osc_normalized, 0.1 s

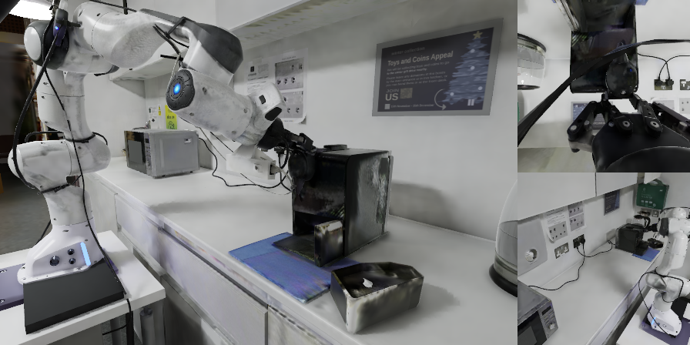R 428 -567 252, 93 3 -35, -3 100 1, 51. Camera -94 -1029 327, 63 76 -19, 77 -64 0

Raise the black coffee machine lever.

[0.015, 0.000, 0.050, -0.001, 0.138, -0.001, 0.64]
